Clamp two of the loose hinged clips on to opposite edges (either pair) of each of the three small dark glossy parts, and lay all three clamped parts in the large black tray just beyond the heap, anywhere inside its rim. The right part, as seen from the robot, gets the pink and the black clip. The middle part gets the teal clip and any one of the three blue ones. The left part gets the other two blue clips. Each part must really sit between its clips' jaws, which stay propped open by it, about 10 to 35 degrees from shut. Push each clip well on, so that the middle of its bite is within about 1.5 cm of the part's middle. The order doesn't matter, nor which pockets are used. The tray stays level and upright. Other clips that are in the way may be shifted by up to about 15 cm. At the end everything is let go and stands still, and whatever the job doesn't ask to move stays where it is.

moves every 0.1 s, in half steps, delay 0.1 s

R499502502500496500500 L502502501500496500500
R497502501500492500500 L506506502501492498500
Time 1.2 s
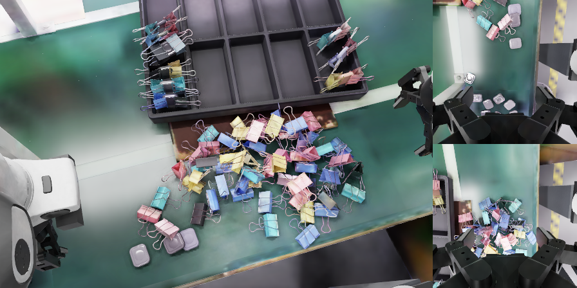C568 R586658322500600502524502403085e615574205 L436657279499600501526501403085e469575163

R493506503500480500500 L513512506501480496500
R491508503500470500500 L520518509502472494500
R487512505500458500500 L528528512501460491500
R484518509498450499500 L533536516501454488500
R486522510498446499500 L535544517499448487500
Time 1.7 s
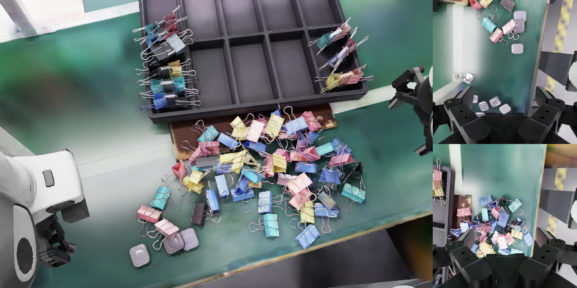C568 R584658322499600503540503408085e617574206 L439658280503600503541502409085e470574164

R486524510499444497500 L533548516499446487500
R486524510499442497500 L531548514496446488500
R486524510499442497500 L531546514496444488500
R486524510499442497475 L530546516496444488460
R486524510499442497475 L532546517495444487460
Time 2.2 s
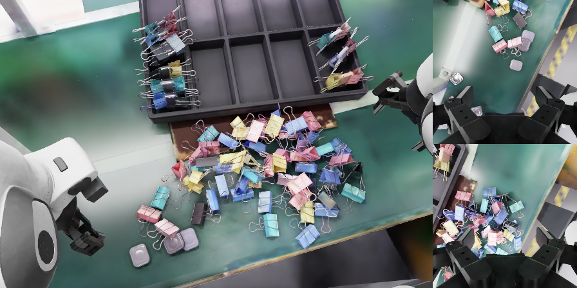C568 R581661323499600502568502427082e619573210 L446664283510599504568496427082e471573167

R486524510499442497478 L530546516495444487460
R486524510499442497488 L531546514493444485465
R488524511499442497500 L531546514492446487474
R488524511499442497500 L531546514492446487483
R486522513499442497500 L530546516492446487491
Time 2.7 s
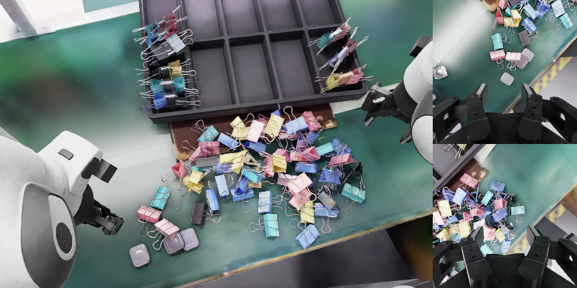C568 R578664324499600501589502455060e622572214 L452670285517598506587487453039e472572172

R485522511499440497500 L530546516490444486500
R485522511499440497500 L530546516490444486500
R485522511499442497500 L530546516487444486500
R485522511499442497500 L531546514487446486500
R486520513499442497500 L531546514487446486500
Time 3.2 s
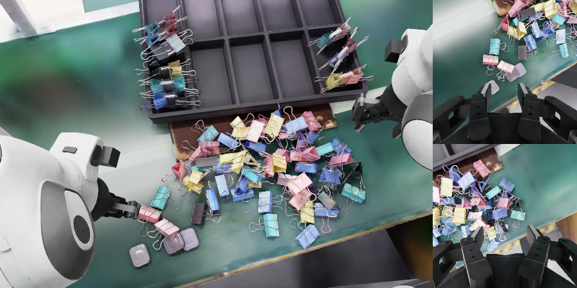C568 R575667324499600501599502488060e623571219 L459676288524597507596477485038e472570177

R485520514499442497500 L530546516486446485500
R485520514499442497500 L530546516486446485500
R485520514499442497500 L529546515486446485500
R485520514499442497500 L530546513484446484500
R485520514499442497500 L530546513484448484500
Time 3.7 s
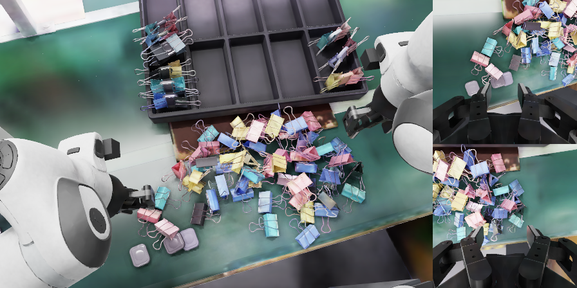C568 R572670325499600500597501523060e624570223 L465681291531595509593468518038e471568183

R485520514499442497500 L531546514481448485500
R485518514499446497500 L530546516481448485500
R487518515499450497500 L530546516481448485500
R491514513499462497500 L532546517481448485500
R494512513499470497500 L532546517480448484500
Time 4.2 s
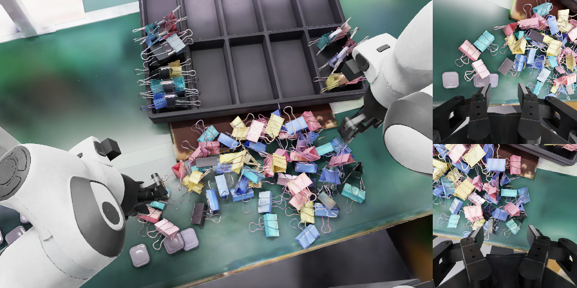C568 R569672326499600499586501551060e624569227 L471687294537592510579463549038e469567189

R498508510499480497500 L535546517478448482500
R499506509501488498500 L534544518478450482500
R500506507501492498500 L535544519477450484500
R500506507501494498500 L537542523477450484500
R501506506501494498500 L539542525476450481500
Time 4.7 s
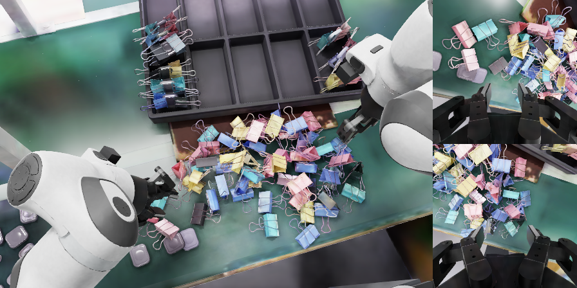C568 R569673327499600499582501557060e624569229 L476693296543589512556463574038e467566197

R501506506 L541540526476452481500
R499504504 L542542524476452481500
L542542524474452482500
L543544525474452482500
L543544525474454482500
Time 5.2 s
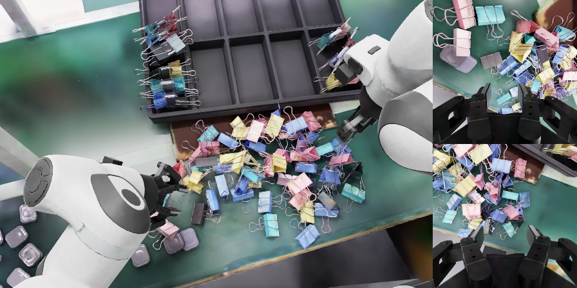C568 R569673328499600500581501559060e624569230 L483699299550586513527470592038e465567205

L543544525472454481500
L542544524471454482500
L532536520479466488500
L529536518481470489500
L527532517481472489500
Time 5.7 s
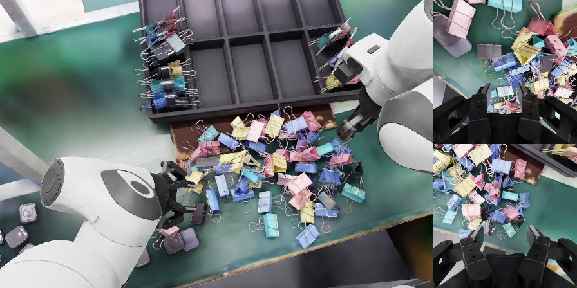C568 R569673328499600500581501559060e624569230 L488704301555583514502482598038e463568214

L526532515481472489500
L523526513487478491500
L521526512488480492500
L521526512487480494500
L521526512486480493500
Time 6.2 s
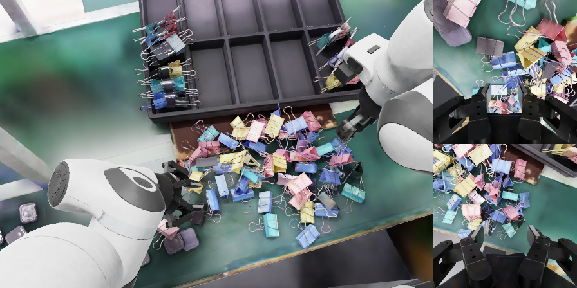C568 R569673328499600500581501559060e624569230 L490707303558580515488490599038e461569219

L519524511487484494500
L518524510489486495500
L516522509489486495500
L514518507492488497500
L513516506494492498500
